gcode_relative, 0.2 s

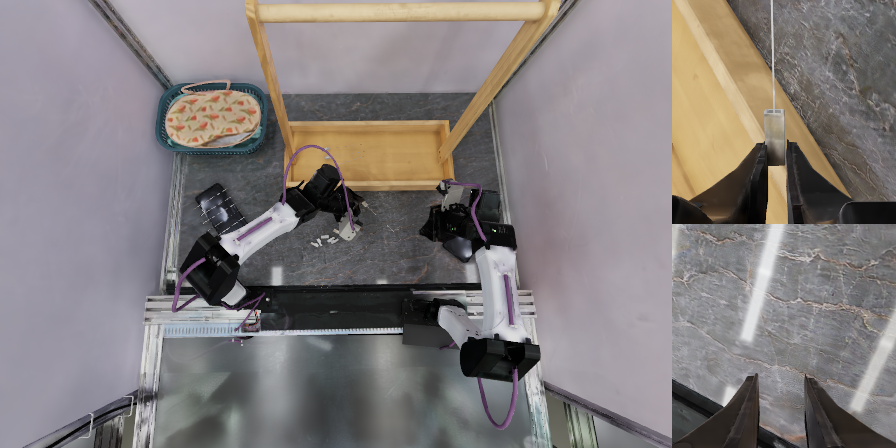R 243 -236 152, 33 49 -80, 40 -85 -35, 20. L 309 -43 138, 4 -82 -57, -61 43 -67, 8. Camera 47 10 1004, 21 2 -98, 9 -100 0

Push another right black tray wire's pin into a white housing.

T1 G91 G1 X22.2 Y-46.9 Z-16.7 A-4.1 B-2.6 C3.4 S23.5
T2 G91 G1 X50.1 Y18.8 Z-5.5 A3.4 B10.0 C14.2 S0.0
